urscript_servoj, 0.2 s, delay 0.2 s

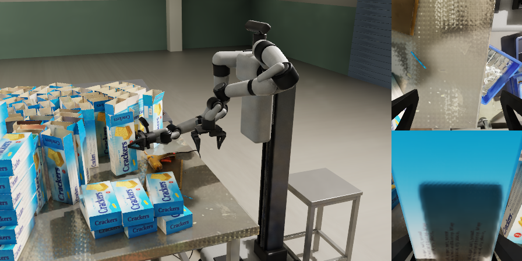R joints 5 10 -15 -93 4 -4 3, 595 -102 148, 98 20 -5, 20 -98 5, 56. L joints -54 72 -75 -141 -7 57 -58, 303 181 194, -1 0 -100, -100 1 1, 89. Camera 919 1697 871, -32 -88 -34, -94 35 0
servoj([0.0904, 0.1832, -0.2626, -1.6269, 0.0621, -0.0667, 0.0557]) # right
rq_move(96) # right
servoj([-0.9402, 1.2651, -1.3076, -2.4549, -0.1229, 1.0026, -1.0091]) # left
rq_move(2) # left

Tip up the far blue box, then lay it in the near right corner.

servoj([0.0653, 0.3884, -0.2987, -1.9405, 0.0522, 0.2683, -0.0687]) # right
rq_move(113) # right
servoj([-1.0096, 1.2470, -1.3672, -2.4162, -0.0634, 0.9831, -0.9673]) # left
rq_move(3) # left
